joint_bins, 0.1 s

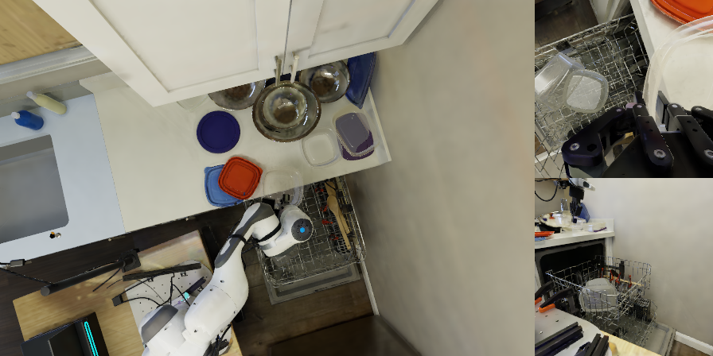R joints 25 12 0 -115 18 129 41, 523 296 99, -8 23 -97, 45 88 18, 19. Camera 472 317 1425, 3 8 -100, 94 -35 0

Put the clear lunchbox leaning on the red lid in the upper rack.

126 126 125 126 127 127 133 1
